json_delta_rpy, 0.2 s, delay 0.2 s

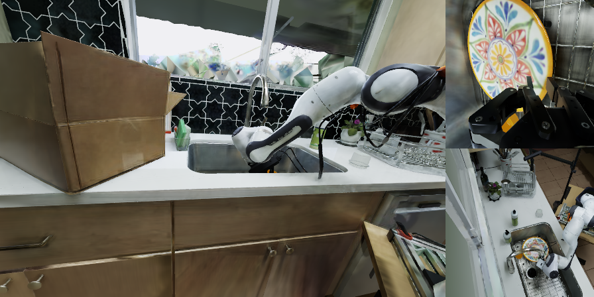R 245 573 89, 42 -44 -80, -52 60 -60, 28. Camera -515 418 510, 81 49 -33, 54 -83 10

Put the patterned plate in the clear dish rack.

{"arm": {"position": {"x": 0.1, "y": 0.4, "z": -0.1}, "grip": 0.31}}
